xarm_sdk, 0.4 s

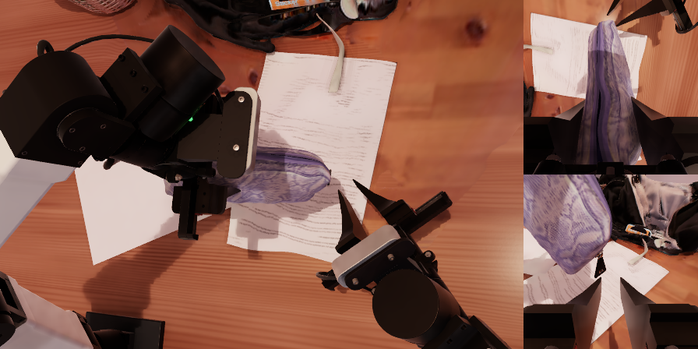R 238 -82 109, 77 59 -26, 61 -79 1, 20. L 251 28 217, -1 -7 -100, -100 0 1, 47. Camera 150 -250 744, 16 41 -90, 7 -91 -40
right.set_servo_cartesian([238.4, -81.8, 108.8, 177.2, -75.1, 40.5])
right.set_gripper_position(194)
left.set_servo_cartesian([250.7, 27.6, 216.6, 179.3, -3.8, -89.8])
left.set_gripper_position(449)

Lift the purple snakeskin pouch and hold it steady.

right.set_servo_cartesian([244.6, -62.2, 107.6, 179.4, -78.2, 29.0])
right.set_gripper_position(184)
left.set_gripper_position(20)
